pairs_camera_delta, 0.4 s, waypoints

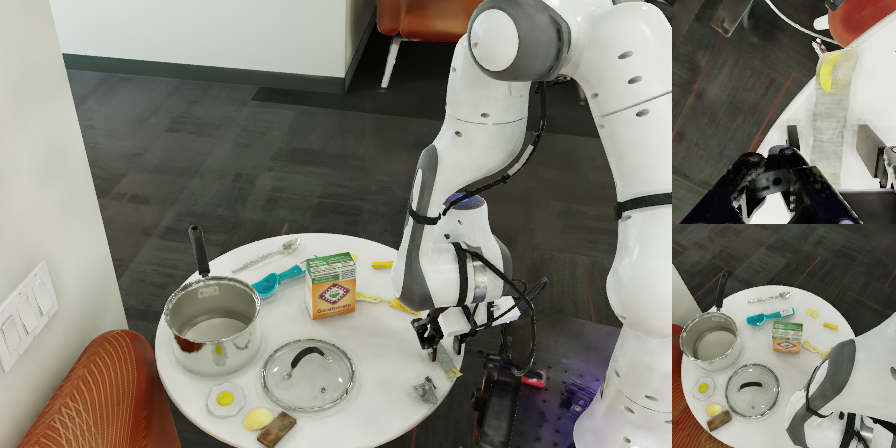R 204 239 1292, 1 81 59, -95 20 -25, 47. Camera 973, 0 -81 -59

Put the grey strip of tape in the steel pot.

position x=-5 y=+15 z=+17 rotation rx=+0.4 ry=-0.2 rz=+0.7
